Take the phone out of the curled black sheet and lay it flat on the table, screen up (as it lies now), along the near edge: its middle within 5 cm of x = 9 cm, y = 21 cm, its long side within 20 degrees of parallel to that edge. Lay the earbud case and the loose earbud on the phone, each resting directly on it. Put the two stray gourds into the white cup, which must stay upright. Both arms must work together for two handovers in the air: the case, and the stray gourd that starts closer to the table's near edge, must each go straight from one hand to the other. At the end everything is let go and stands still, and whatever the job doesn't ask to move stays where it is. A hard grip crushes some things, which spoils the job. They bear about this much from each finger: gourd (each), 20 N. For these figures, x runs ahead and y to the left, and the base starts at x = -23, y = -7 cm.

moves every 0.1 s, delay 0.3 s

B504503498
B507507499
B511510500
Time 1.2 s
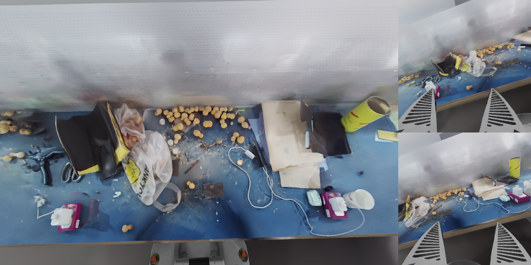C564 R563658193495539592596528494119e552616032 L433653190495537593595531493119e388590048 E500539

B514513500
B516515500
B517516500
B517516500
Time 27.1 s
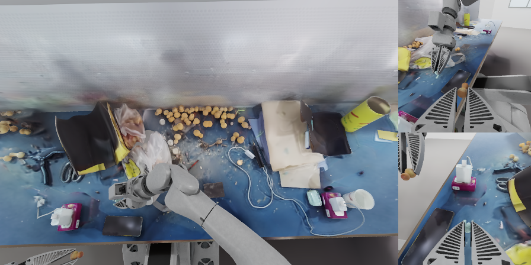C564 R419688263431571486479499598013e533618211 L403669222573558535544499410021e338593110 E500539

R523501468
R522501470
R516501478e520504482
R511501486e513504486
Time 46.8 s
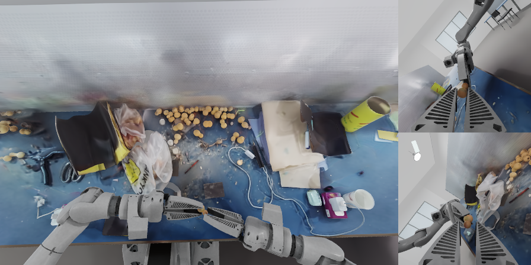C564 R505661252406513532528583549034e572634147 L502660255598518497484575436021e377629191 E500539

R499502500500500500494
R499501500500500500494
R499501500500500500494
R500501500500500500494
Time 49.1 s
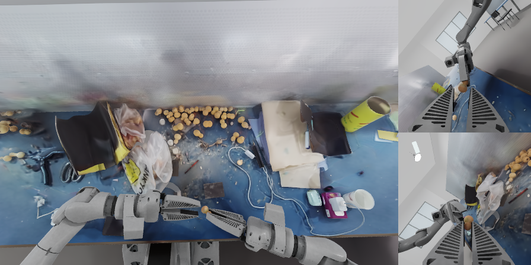C564 R507661252406513532528583549015e575631147 L499659255598518497484575436035e375629191 E500539

R555501525494509486500 L494498500
R556499527494509486500 L497499500
R556498528494509486500
R556496529494509486500e504484528
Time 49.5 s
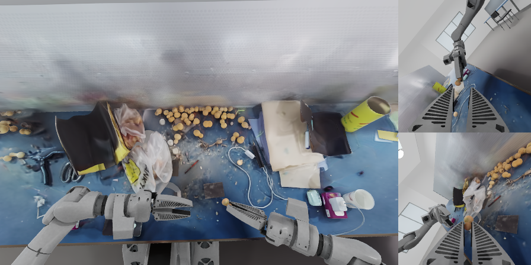C564 R525661257411526538542580543015e581622149 L493657255598518497484575436035e372628190 E500539

R556495530495509486500e502486532
R555492531496509487500
R557491532496509486500
R558488528496509486500
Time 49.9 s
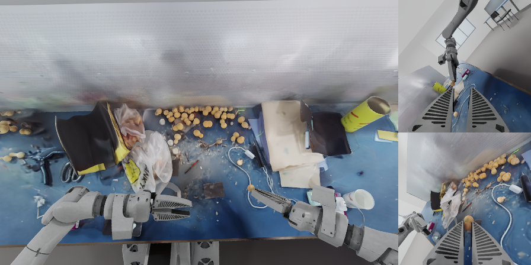C564 R550663270427549547565571527015e584613158 L493657255598518497484575436035e371627189 E500539

R558485525497508487500
R557488513498508489500 Le497496502
R554485507499508491500 Le497496503
R557497495496507490500 L500498502
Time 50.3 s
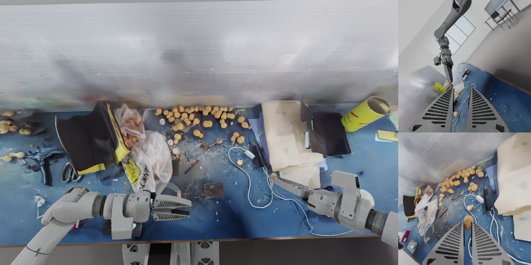C564 R573665280445567549581557513015e583607170 L492657255598518497484575436035e371627189 E500539

R556496494497507490500
R555493496498507490500
R556497493497507490500
R554495495497506491500
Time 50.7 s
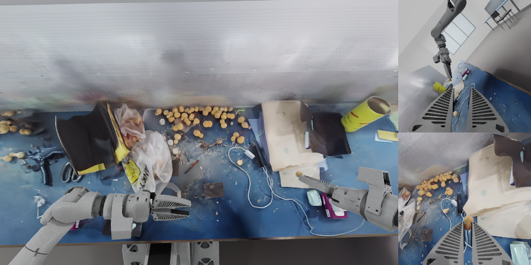C564 R596665281461577551590544502015e583602176 L492658255598518497484575436035e371627190 E500539

R552495496498506491500
R544491499500506491500
R540497492498506491500
R537501486497505492500
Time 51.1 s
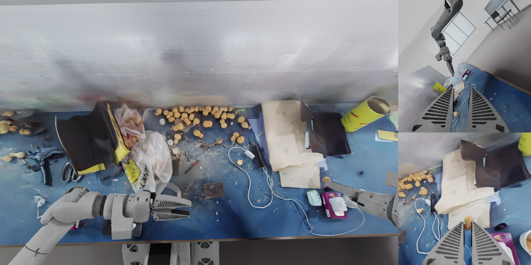C564 R621667276479585548595529490015e582598181 L492657255598518497484575436035e371627190 E500539

R533501484497505492500
R532502483497505491500
R531504480496506492500
R529506479496506493500e500504497
